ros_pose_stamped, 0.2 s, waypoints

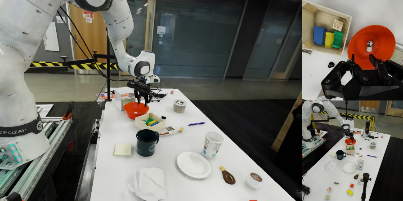R 481 370 105, -1 10 -100, -77 63 7, 46. Camera 355 -509 531, 18 90 -40, 98 -16 9
pose: {position: {x: 0.4805, y: 0.3704, z: 0.1047}, orientation: {x: -0.428, y: 0.902, z: 0.046, w: 0.018}}
gripper: {position: 0.0460}

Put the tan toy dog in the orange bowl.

pose: {position: {x: 0.5432, y: 0.3305, z: 0.1138}, orientation: {x: -0.436, y: 0.897, z: 0.071, w: 0.006}}
